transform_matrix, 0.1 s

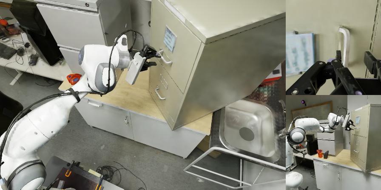R 716 -282 545, 67 -61 -43, -32 29 -90, 45. Camera 168 -448 1099, 51 22 -83, 39 -92 -1
matrix: -0.671 -0.321 0.669 0.716 -0.742 0.288 -0.606 -0.282 0.002 -0.902 -0.431 0.545; gripper: 0.045

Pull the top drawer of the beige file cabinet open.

matrix: -0.676 -0.316 0.666 0.731 -0.737 0.286 -0.612 -0.292 0.003 -0.904 -0.427 0.543
